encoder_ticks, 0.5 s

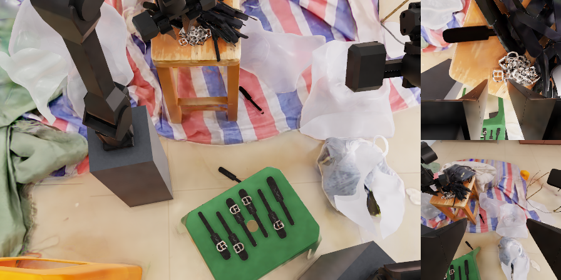R joints -35 70 74 -45 -1 -1, 277 -91 282, 59 48 -65, 63 -78 0, 86. L joints 54 97 61 -54 4 -55, 286 328 42, 2 -7 -100, 88 -47 5, 27. Camera -145 -42 742, 31 21 -93, 53 -85 -2
1648,2846,2896,1540,2042,2040,86,2660,3146,2741,1438,2092,1417,27

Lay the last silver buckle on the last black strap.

1648,2846,2896,1540,2042,2040,86,2655,3173,2705,1501,2091,1414,27
